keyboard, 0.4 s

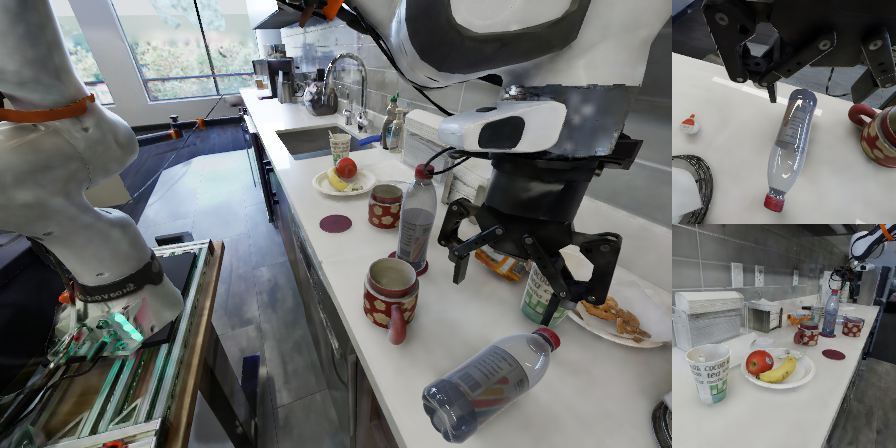R 176 250 207, -3 99 -15, -68 9 73, 88. Camera 412, -2 56 83, 100 4 0

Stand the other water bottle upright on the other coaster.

> d2 f35 s13 i5 e7 l1 x1
